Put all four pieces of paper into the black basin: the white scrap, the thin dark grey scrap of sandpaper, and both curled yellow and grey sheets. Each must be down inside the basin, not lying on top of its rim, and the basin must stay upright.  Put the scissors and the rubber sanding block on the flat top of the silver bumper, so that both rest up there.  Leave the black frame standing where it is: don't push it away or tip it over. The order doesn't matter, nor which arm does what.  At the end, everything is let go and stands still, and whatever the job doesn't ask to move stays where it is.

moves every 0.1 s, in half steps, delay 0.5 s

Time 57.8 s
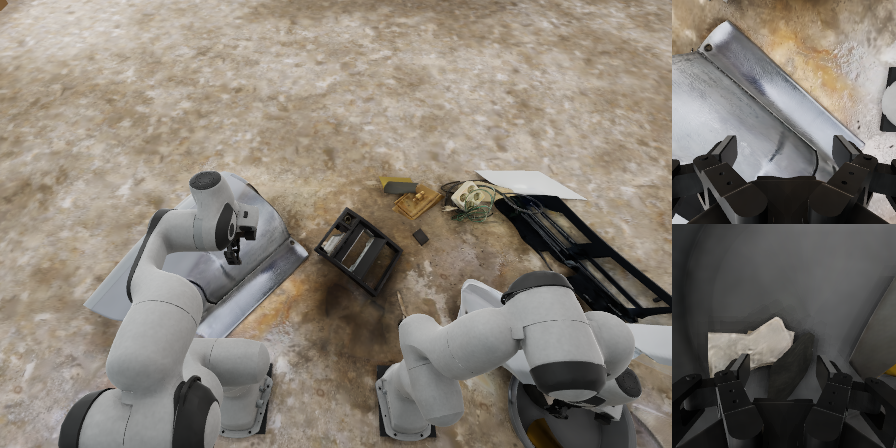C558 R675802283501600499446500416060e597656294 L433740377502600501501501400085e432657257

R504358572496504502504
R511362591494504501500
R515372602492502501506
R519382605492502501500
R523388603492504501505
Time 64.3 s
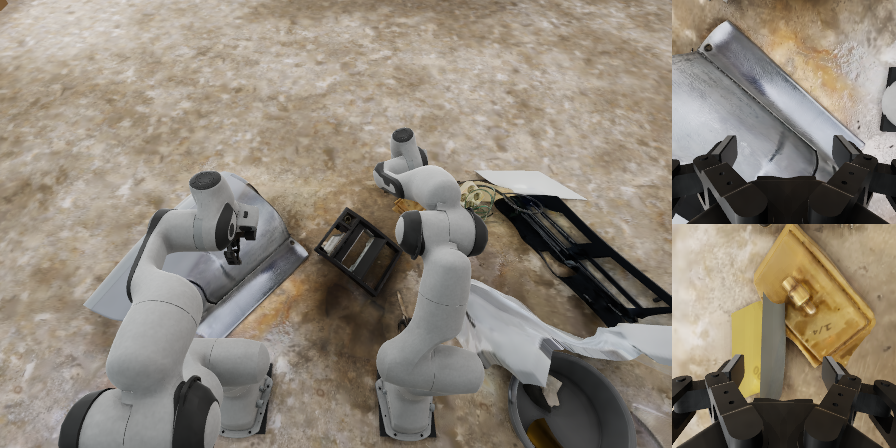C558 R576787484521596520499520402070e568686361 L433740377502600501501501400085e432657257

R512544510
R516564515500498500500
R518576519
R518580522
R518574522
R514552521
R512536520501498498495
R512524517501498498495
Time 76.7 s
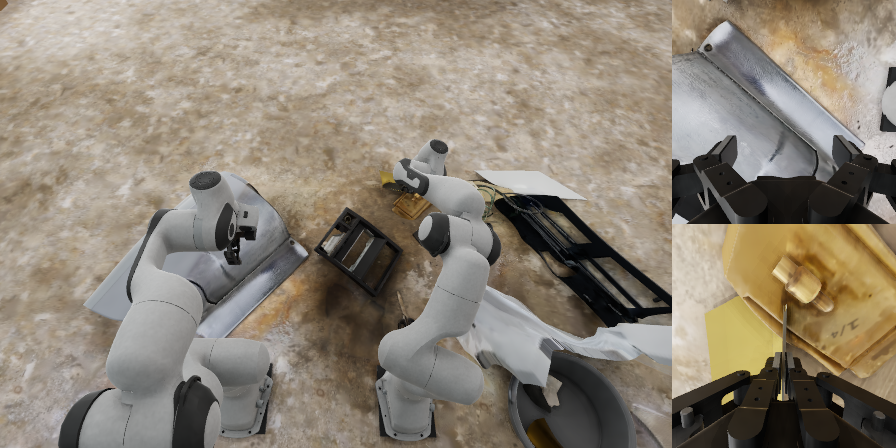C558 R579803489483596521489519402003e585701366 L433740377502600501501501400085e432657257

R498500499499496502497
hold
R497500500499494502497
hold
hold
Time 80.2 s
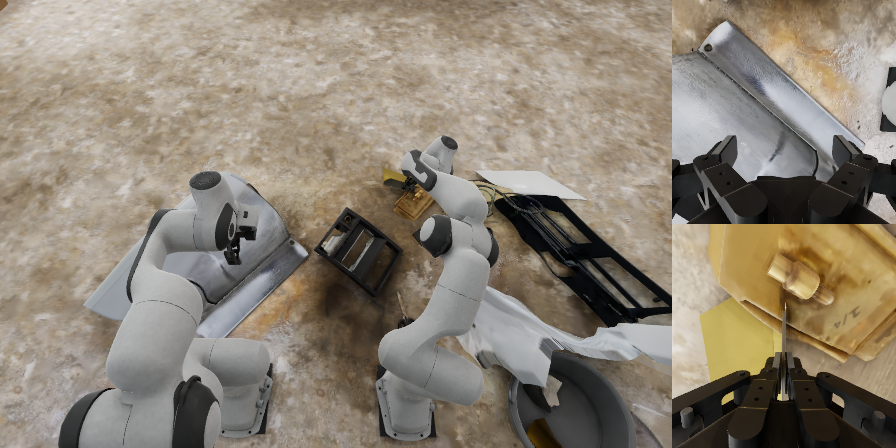C558 R580802490472595515480509403003e587707367 L433740377502600501501501400085e432657257

R507504498
R507504498
R507504498
R506504499
R506504499
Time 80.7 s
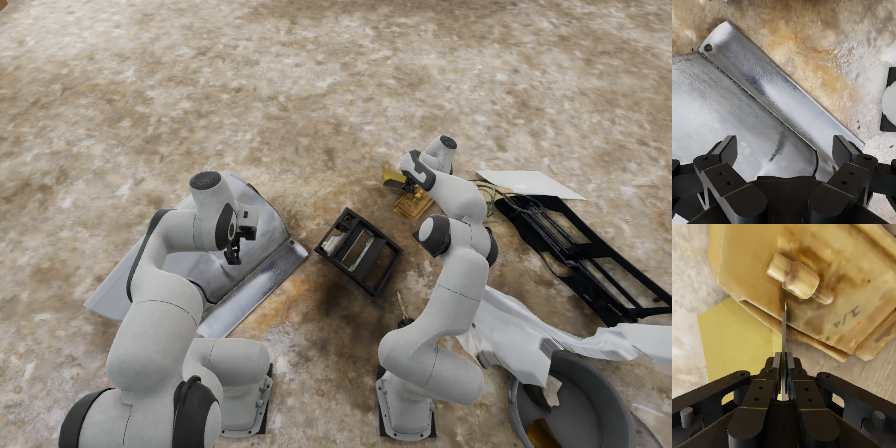C558 R580803490473595514479509403003e587707367 L433740377502600501501501400085e432657257

R506504499
R504502498
R504502498
R503502500
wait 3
L501500506e499498504
L504496524503500503500e496492517
L510492549506502505500e490482538
L518490583510502510500e485470567
L531490617512502514500e483460601
L551492651515504517500e484452636
L572498678517506517500e491452665
L597508698520508516500e502458689
L626520714524510514500e518468707
L657536720527512511500e538484721
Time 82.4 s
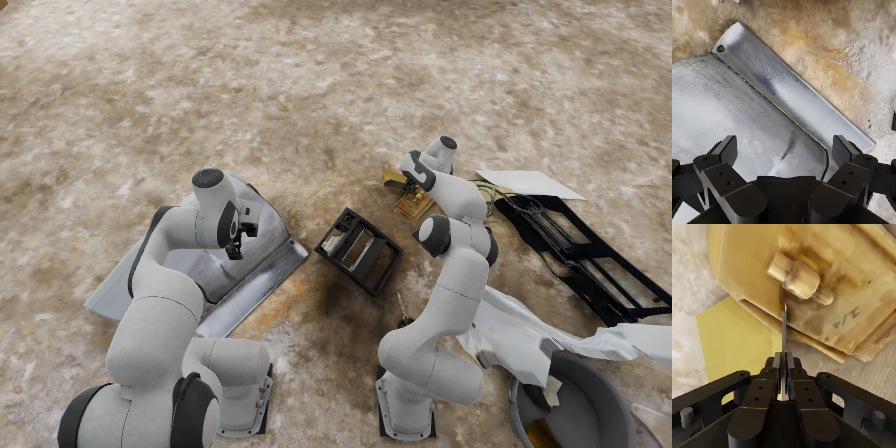C558 R580803490473595514480509402003e587707367 L434738382500600506500506400085e431655261

L618536664517508508500e536494670
L641548659519510505500e553510671
L670556662523514503500e570526672
L722570665531520499500e591544681
L681562622521516499500e575542643
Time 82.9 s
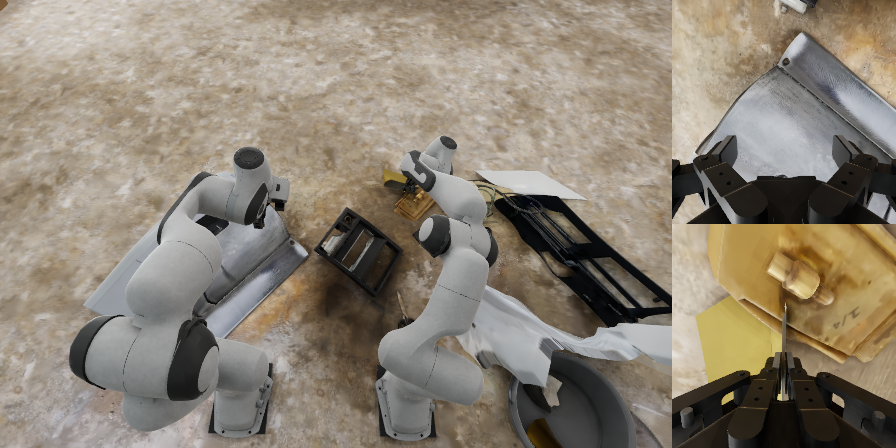C558 R580803490474595514480509402003e587707367 L450736412492597523492522403085e430649284

L708582608521520496500e592558641
L727596595523522493500e609574633
L762612579526528487500e627594630
L701594556518520491500e602580600
L710608535516522490500e608592589
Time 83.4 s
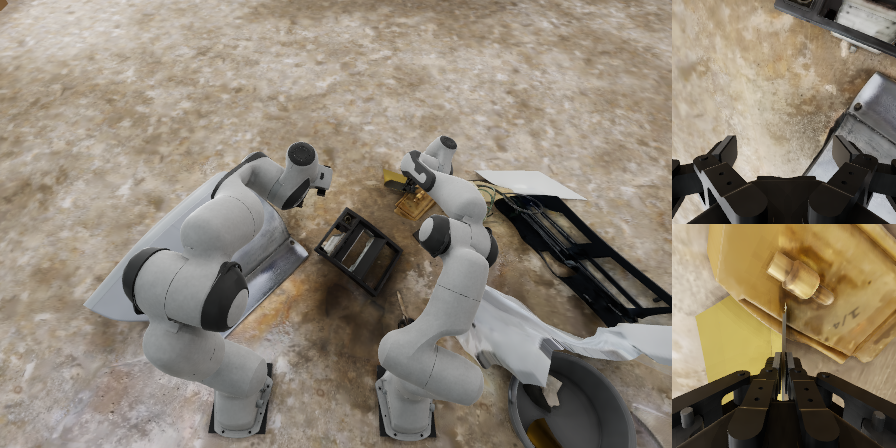C558 R581803489474595514480508402003e587708367 L481744439494592539481538409085e440651312

L711612518516526487500e610602578
L729620496515530484500e615614567
L730630472513530484500e619620557
L710630458510528485500e610620545
L675616458508524486500e593610534
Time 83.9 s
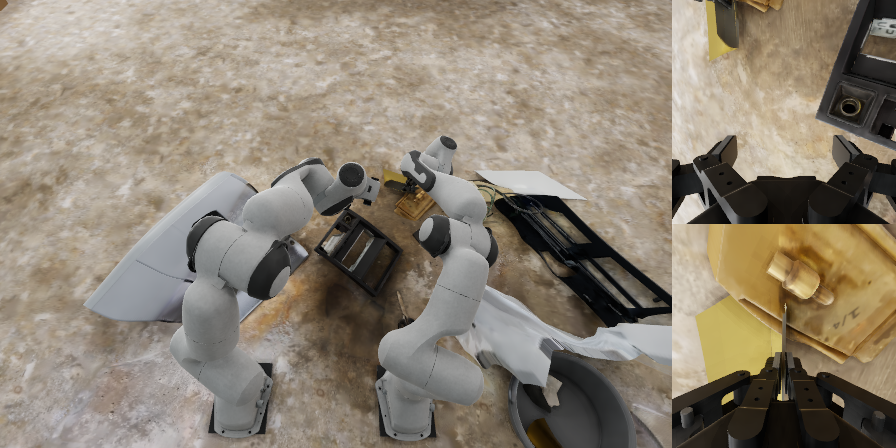C558 R581803489474595514480508402003e587708367 L523760448508586550469550419085e457662331

L632592470507518488500e572592525
L586560489508512491500e547568518
L547532509505506494500e528546513
L521514519504502495500
L509506520
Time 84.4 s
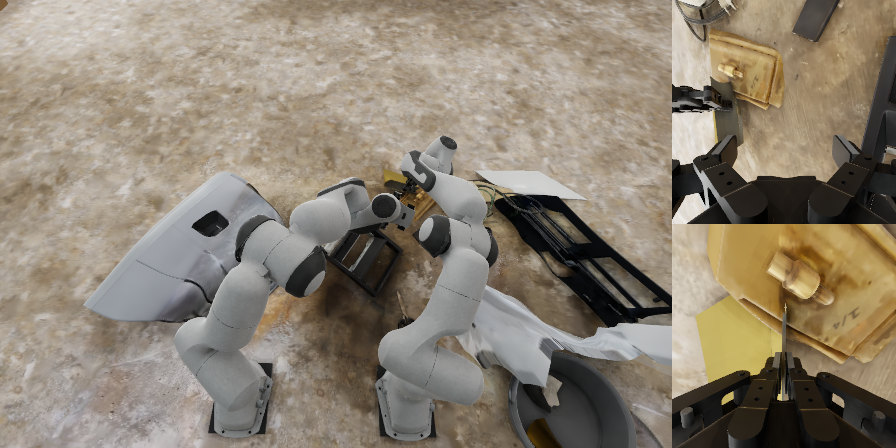C558 R581804489474595514480508402003e587708367 L563781440525582551459557429085e474677340

L506506518
L507508513
L507510511
L507512508
L505510507
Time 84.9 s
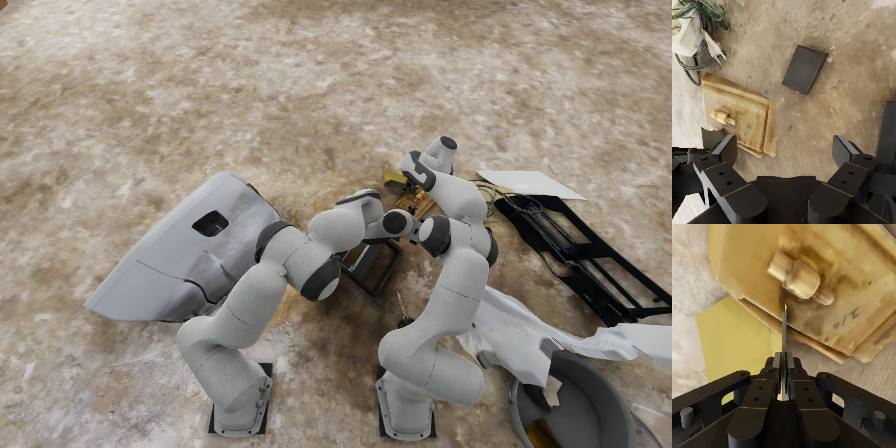C558 R581804489474595514480509402003e587708367 L576790435532580550456560433085e482686342

L505506504
hold
hold
L500496497
L500498497
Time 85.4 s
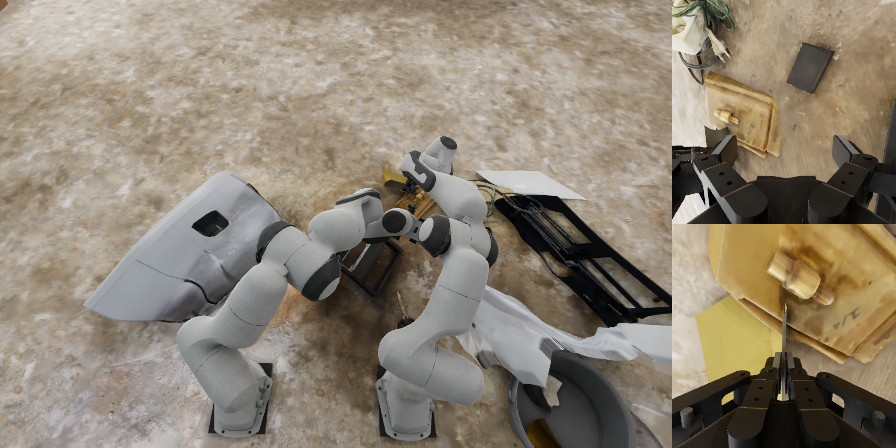C558 R581804489474595514480509402003e587708367 L576790437533579551457561433085e482688343

L498498496
L497498497
L497498497
L496498499
L496500499
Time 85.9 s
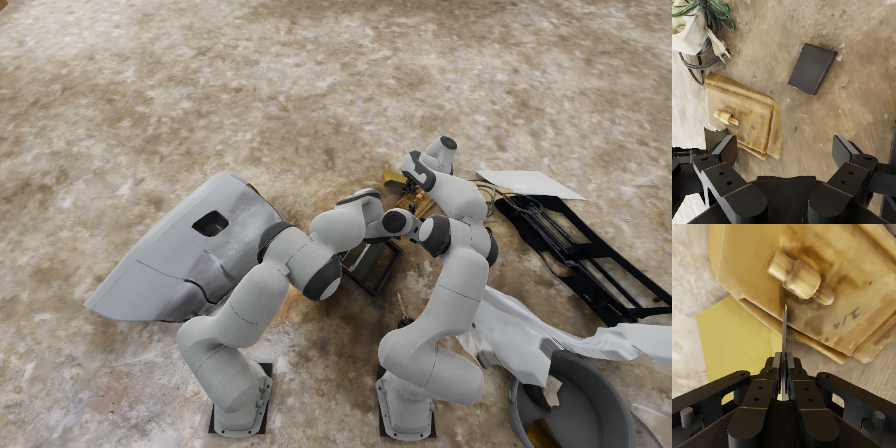C558 R581804490474595514480509403003e587708367 L577791437533579551458561433085e483689343

L497500497
L497500497
L497500497
L497500497
L497500497
L497500497
L497500497
L497500497
L497500497
L497500497
hold
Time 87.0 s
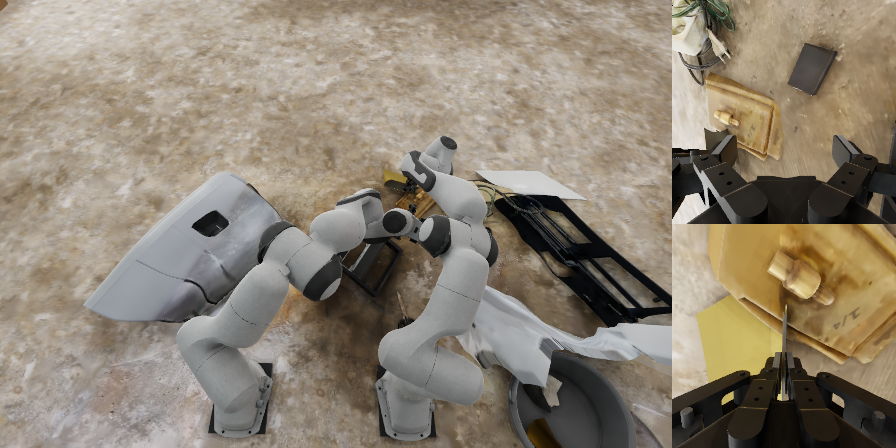C558 R581803490474595514479509403003e587708367 L577791437533579551457561433085e483689343

hold
L498496499
L498496499
L508506519503500500479
L516516541505500497479
L525526561508500496461
L537534578509500495471
L547542589509500492460
L551548593509500492469
L550550594509500492463
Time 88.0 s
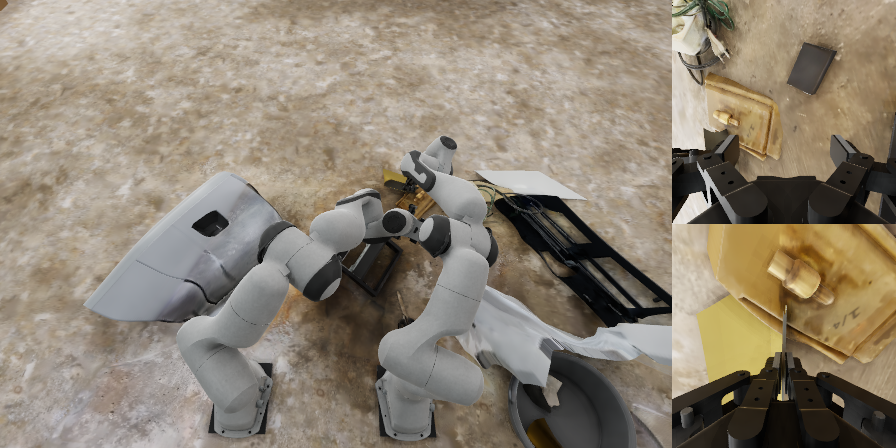C558 R580803490473595514480509403003e587708367 L577791438533579551457561433077e483689344

L550550588508500493472
L542540572505500494482
L538538564505500494487
L533534558504500495500
L529532554
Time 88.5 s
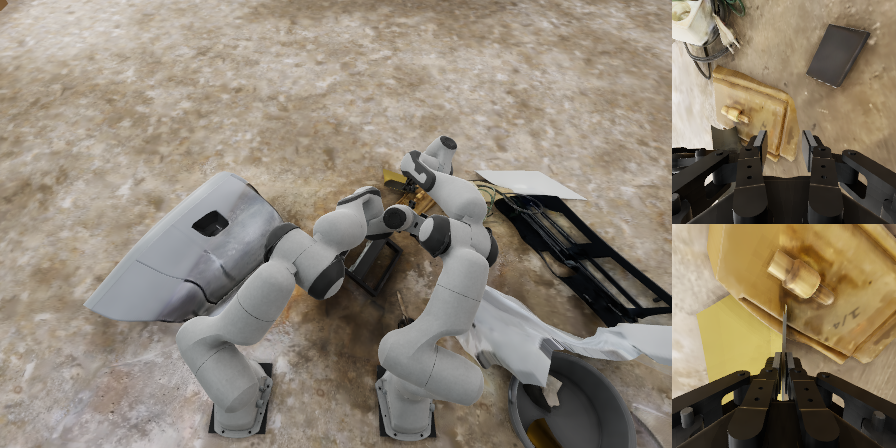C558 R580803490473595514480509403003e587708367 L579794447534577555458564436028e485698348

L523526544
L519524541
L516524538
L514524537
L514524537
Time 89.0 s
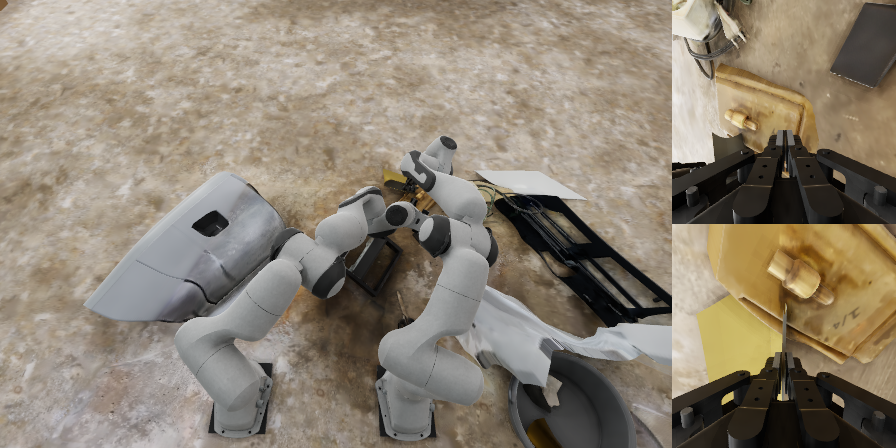C558 R580803490473595514480509403003e587708367 L584800456535575556459566438001e486711353

L512524536
L511524534
L508520532
L504516527501498496499
L502512522
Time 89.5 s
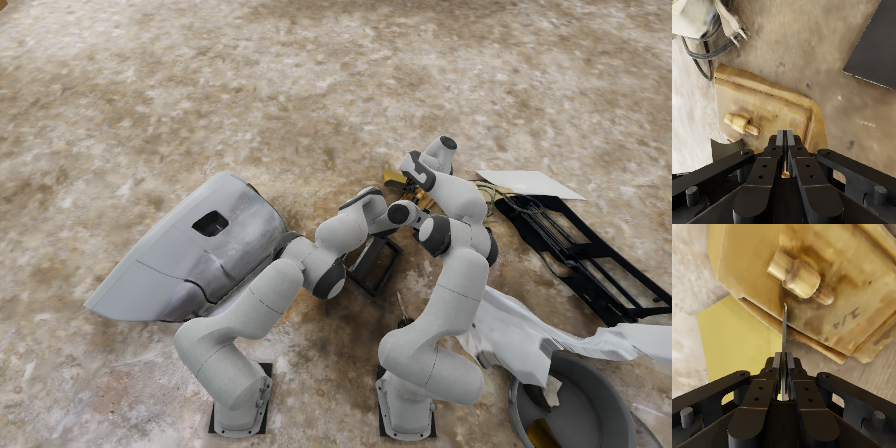C558 R580803490473595514480509403003e587708367 L586802459535575556458567438001e486718354

L501510521
L502508520
L501508518
L501504518
L503496518
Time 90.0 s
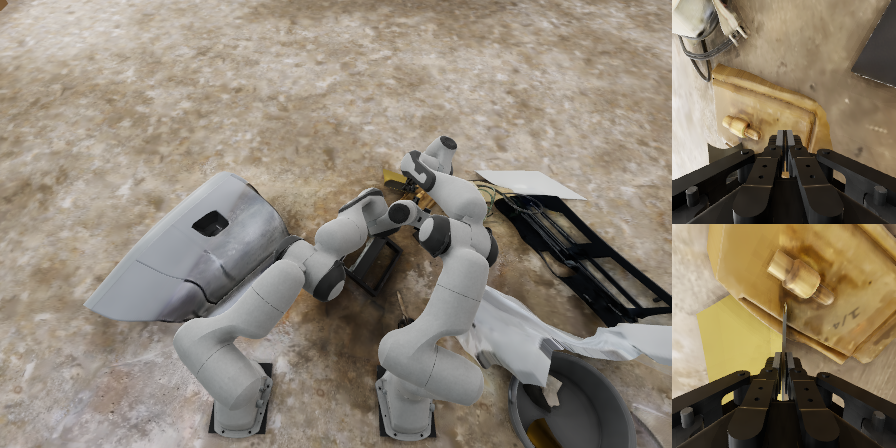C558 R580803490473595514480509403003e587708367 L588805462536574556458567438001e486724355

L506486515
L508480509
L507484503
L506490499
L503498497
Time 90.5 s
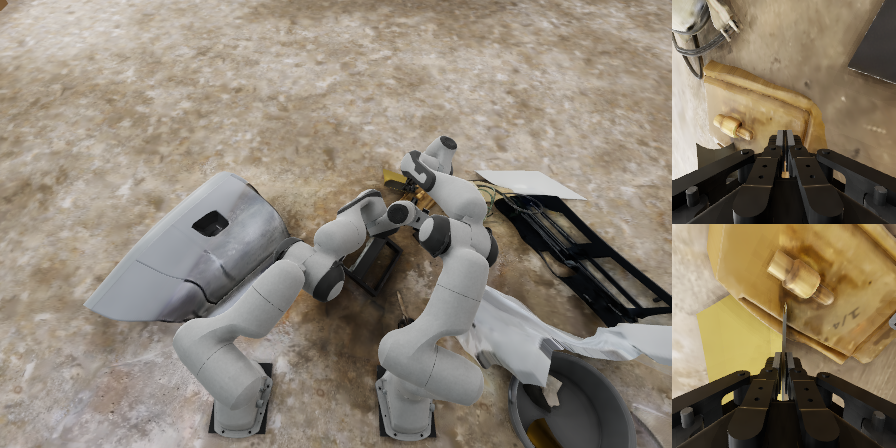C558 R580803490473595514480509403003e587708367 L587808463536575556459566437001e486727356

L499502494
L499504494
L498504496
L498502496
hold
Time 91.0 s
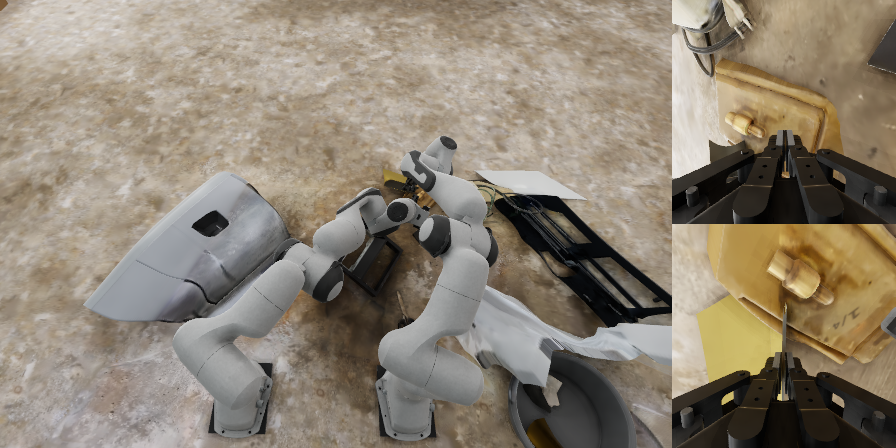C558 R580803490473595514480509403003e587708367 L588805465537573557461568438001e485729356

hold
hold
hold
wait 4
L500496500
L500504500
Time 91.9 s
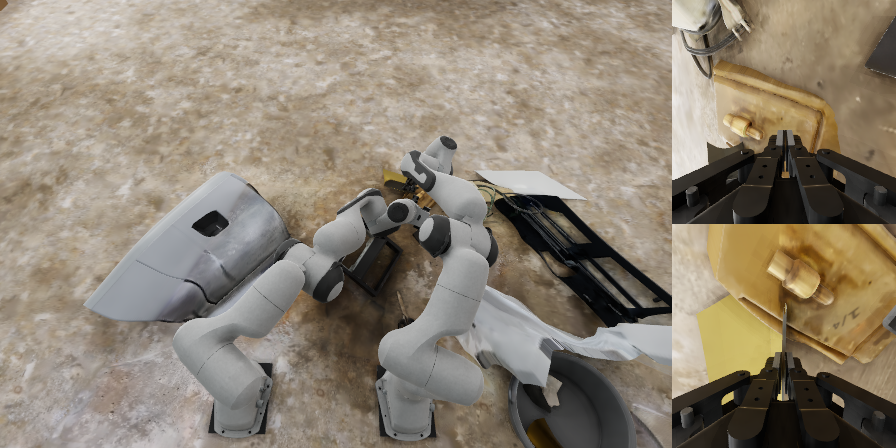C558 R580803490473595514480509403003e587708367 L588806464537574557460568438001e485730356

L500510500
L500512500
L500516500
L502518501
L502518501
L503520503
L503520503
L505520504
L506516505
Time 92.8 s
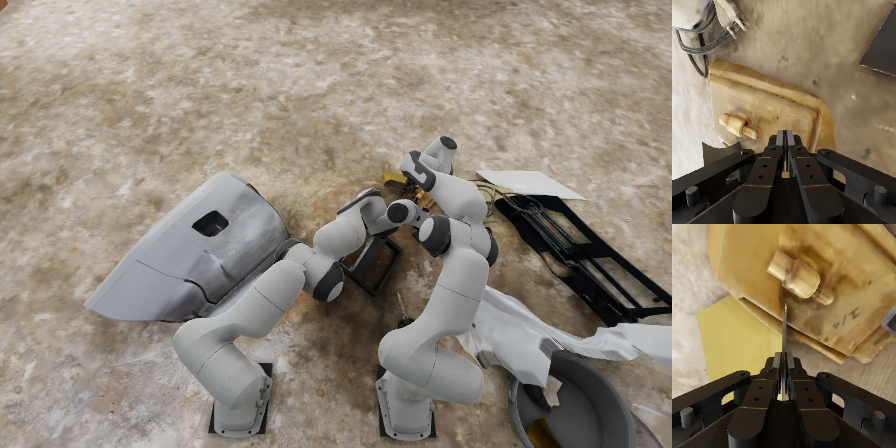C558 R580803490473595514480509403003e587708367 L587807464536574557459567438001e485730356

L506510505
L508506506
L508506506
L508506506
L508506506
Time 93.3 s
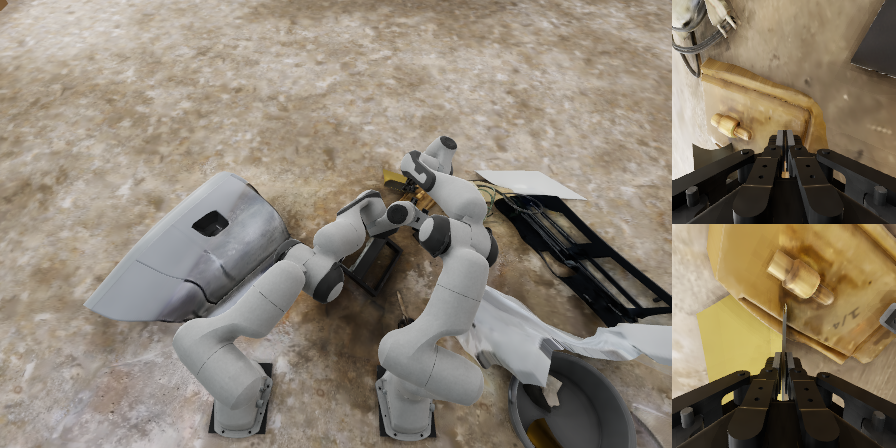C558 R580803490473595514480509403003e587708367 L587809464535575556459566438002e485730356

L508504506
L506504505
L505504504
L502504504
R496502499 L499504502
R496502499 L497504500
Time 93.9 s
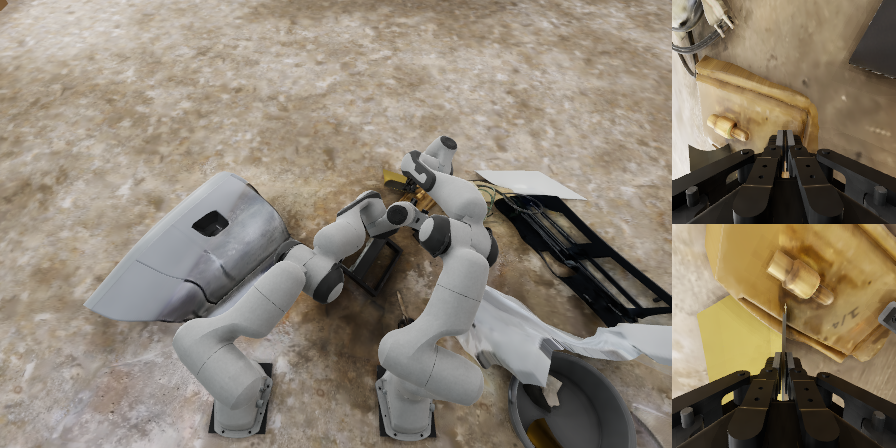C558 R581803490473595514480509402003e587708367 L587810464536575556459567438002e485732356

R496502499 L498504499
R496502499 L498504499
R496502499 L497504497
R496502499 L497504497
R496500499 L497504497
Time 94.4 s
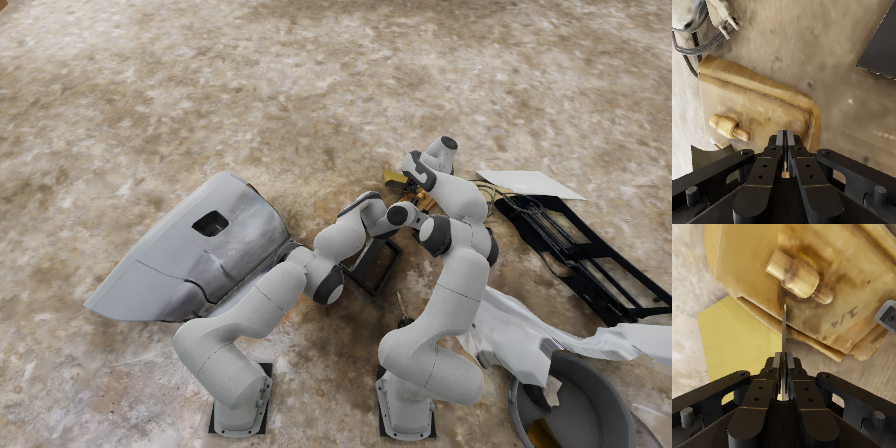C558 R581803490474595514480509402003e587708367 L588810464537573557460568439002e486734356

L497504497
L497504497
L497504497
L497504497
L497504497
L497504497
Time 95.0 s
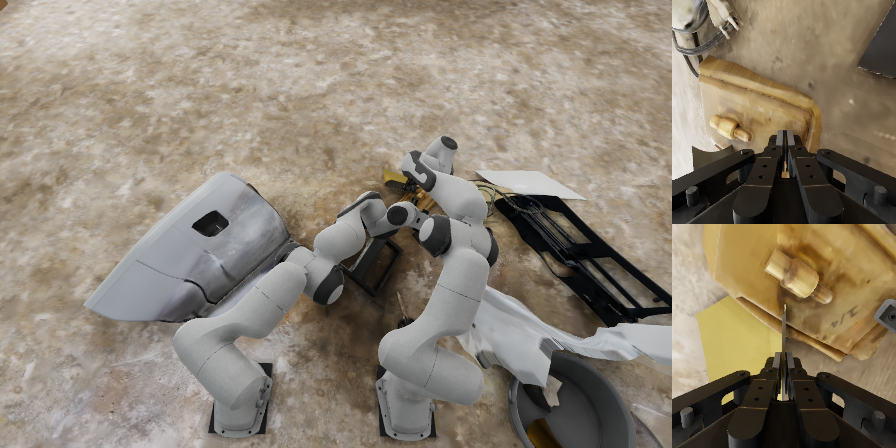C558 R581803490473595514480509402003e587708367 L588810465537573557460568439002e486734356

L497506497
L497508497
R499500504 L497508497
R498500509 L497508497
R498500512 L497508497
R497500516 L497508497
R499500520 L495508496
R500500526 L495510496
R502502530 L495510496
R504504534 L495510496
R507504533 L495510496
